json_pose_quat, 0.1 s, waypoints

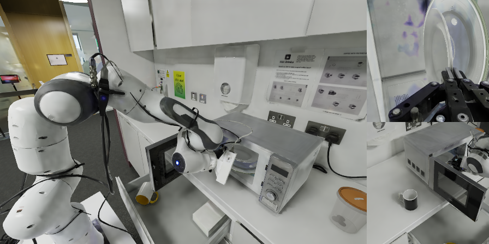R 633 -284 116, 91 -13 -39, -39 6 -92, 5. Camera 44 -541 593, 66 63 -42, 68 -73 -3
{"arm": {"position": [0.633, -0.284, 0.116], "rotation": [0.362, -0.546, 0.630, -0.417], "gripper": 0.005}}

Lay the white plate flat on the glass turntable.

{"arm": {"position": [0.652, -0.291, 0.101], "rotation": [0.351, -0.548, 0.639, -0.410], "gripper": 0.000}}
